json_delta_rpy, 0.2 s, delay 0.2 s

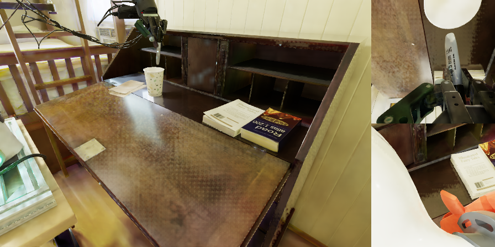R 557 -37 216, -4 -48 -87, 100 -9 0, 19. Camera 76 -655 309, 62 61 -49, 70 -71 1

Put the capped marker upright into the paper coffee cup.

{"arm": {"position": {"x": 2.7, "y": 16.8, "z": -15.4}, "rotation": {"roll": 0.0, "pitch": -0.1, "yaw": 0.1}, "grip": 0.00}}
